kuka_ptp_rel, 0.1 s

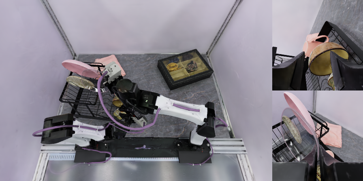R joints 74 98 99 -5 37 -2, 234 158 401, 79 61 -7, 62 -78 7, 4. L joints -81 73 15 46 -58 52, 197 74 161, 92 -38 -11, -28 -41 -87, 49. Camera -161 11 969, 50 2 -87, 1 -100 -2

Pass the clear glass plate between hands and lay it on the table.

R: PTP_REL {A1 -1.66, A2 -0.20, A3 0.86, A4 -3.09, A5 -1.29, A6 1.02}
R: GRIP(0.0)
L: PTP_REL {A1 -0.14, A2 1.19, A3 -0.15, A4 3.12, A5 -1.01, A6 2.56}
L: GRIP(48.4)
